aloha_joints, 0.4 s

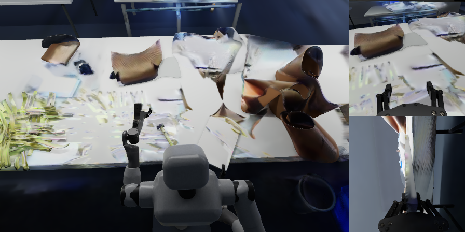R joints -46 19 -21 -94 121 -29 53, 251 -279 9, 97 -23 0, 0 0 -100, 18. L joints -11 12 -2 -115 -13 53 -6, 572 231 245, 95 -14 -29, -15 -99 0, 72. Camera -177 43 1282, 55 -1 -83, -2 -100 -1
[-0.199, 0.206, -0.032, -2.012, -0.218, 0.926, -0.101, 1.00, -0.794, 0.340, -0.361, -1.641, 2.105, -0.501, 0.924, 0.25]

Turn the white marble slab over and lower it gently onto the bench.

[-0.199, 0.206, -0.032, -2.012, -0.218, 0.926, -0.101, 1.00, -0.834, 0.370, -0.360, -1.728, 2.096, -0.541, 0.857, 0.00]
